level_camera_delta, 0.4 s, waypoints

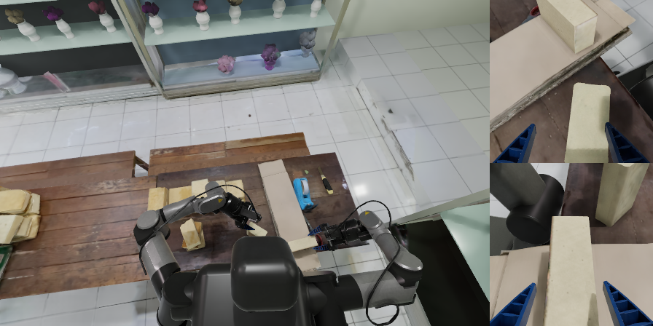R 326 1104 123, -78 60 -19, -23 0 97, 60. L 40 1042 203, 64 72 -26, -40 2 -92, 58. Camera 1259, -1 89 45, 100 1 0

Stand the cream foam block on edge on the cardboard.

R500500500501500499499 L489542486510516523523
